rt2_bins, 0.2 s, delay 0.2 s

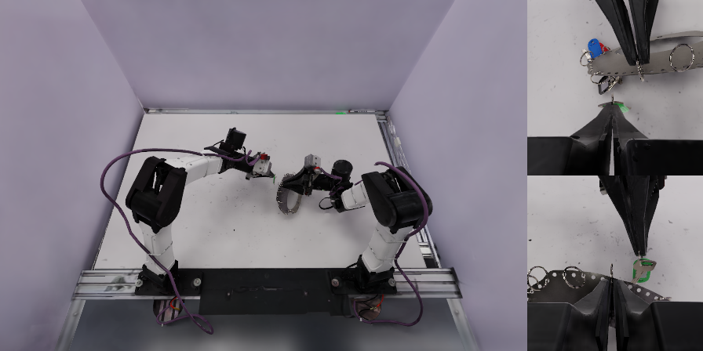R 311 -73 100, 16 99 -5, 99 -16 -1, 2. L 348 -22 100, -11 -91 -40, -92 25 -30, 3. Camera -110 11 854, 52 -1 -86, -1 -100 0

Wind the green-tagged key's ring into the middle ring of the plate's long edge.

0 128 128 129 128 127 129 255 128 128 128 128 129 128 255
